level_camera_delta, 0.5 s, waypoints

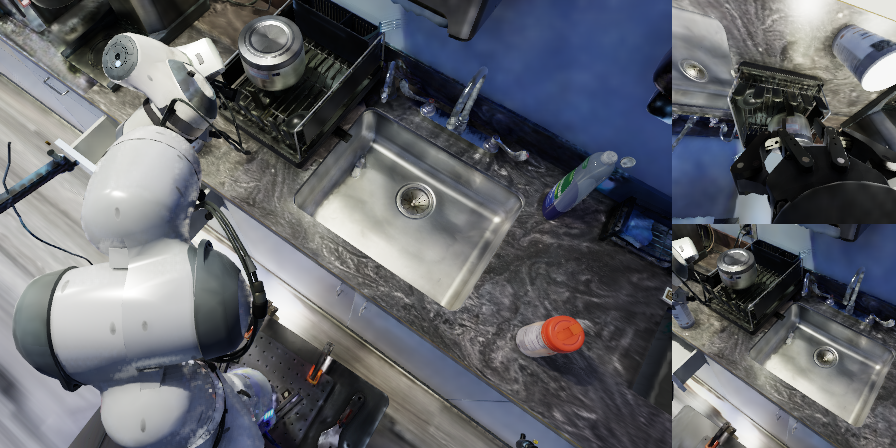R -251 788 623, 22 84 49, -92 1 40, 52. Camera 1240, 0 93 36, 100 0 0

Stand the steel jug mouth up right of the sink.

R518524530495505504501
